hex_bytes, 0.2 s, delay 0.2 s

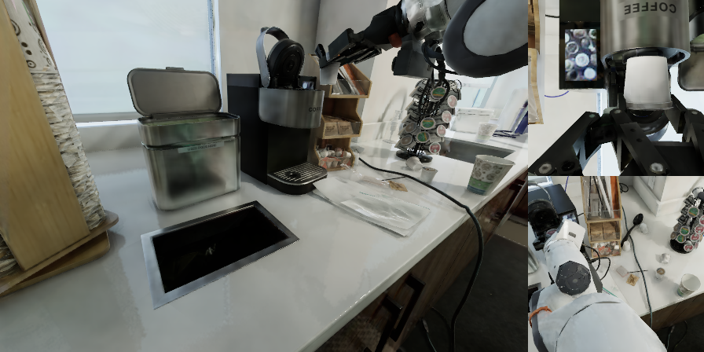R 152 -38 562, -59 40 70, -78 -3 -63, 44. Camera 316, 2 42 91, 100 -4 0

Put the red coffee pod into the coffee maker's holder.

7D780088680C8038059C3
